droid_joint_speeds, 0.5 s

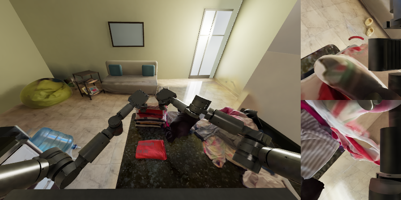R joints -44 89 -146 71 152 21 37, 663 -100 253, 28 -9 -95, -96 -10 -27, 0, tips -60 -82 122, -61 -96 121, -32 -87 81, -5 -90 64. L joints -127 -97 -61 60 -94 -2 -70, 654 62 253, 29 9 -95, 95 -12 28, 0, tips -58 100 108, -56 113 112, -23 103 96, -11 105 33. Torso joints 112. Base. Camera 50 1 707, 83 -1 -56, 0 -100 0

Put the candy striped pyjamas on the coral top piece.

[-0.15, -0.04, 0.00, 0.20, -0.07, 0.08, -0.03, 1.00, 0.000, 0.000, 0.000, 0.000, 0.000, 0.000, 0.000, 0.000, 0.000, 0.000, 0.000, 0.000, 0.12, 0.04, 0.08, 0.14, -0.01, 0.07, 0.02, 1.00, 0.000, 0.000, 0.000, 0.000, 0.000, 0.000, 0.000, 0.000, 0.000, 0.000, 0.000, 0.000, 0.049, 0.000, 0.000, 0.000]
